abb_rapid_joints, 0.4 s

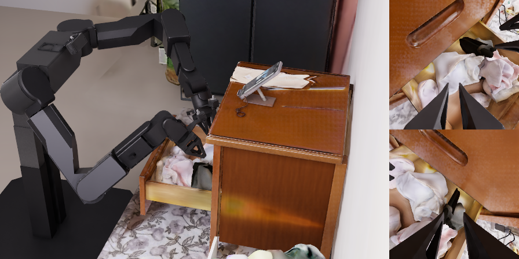R joints -39 11 25 -96 -19 10 86, 656 -91 320, 63 19 -75, 54 -80 25, 36. L joints 91 -30 -107 92 95 17 -37, 653 55 312, 41 -41 -81, -70 -72 1, 19. Torso joints 169. Base. Camera 1041 -1727 1509, -20 81 -55, 97 24 0
T_ROB_R: MoveAbsJ [-39.2,10.9,24.6,-96.3,-19.1,9.9,86.1], vmax, fine, tool0;
T_ROB_R: g_MoveTo 36.4;
T_ROB_L: MoveAbsJ [90.8,-30.4,-106.9,92.2,95.5,16.8,-37.1], vmax, fine, tool0;
T_ROB_L: g_MoveTo 19.4;
Set_torso [168.6];
Set_base [0.0,0.0,0.0];

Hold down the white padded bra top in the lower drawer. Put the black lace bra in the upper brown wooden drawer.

T_ROB_R: MoveAbsJ [-38.3,9.6,25.1,-96.3,-17.4,0.1,86.9], vmax, fine, tool0;
T_ROB_R: g_MoveTo 45.0;
T_ROB_L: MoveAbsJ [90.2,-30.0,-107.1,91.5,95.3,16.6,-36.7], vmax, fine, tool0;
T_ROB_L: g_MoveTo 19.2;
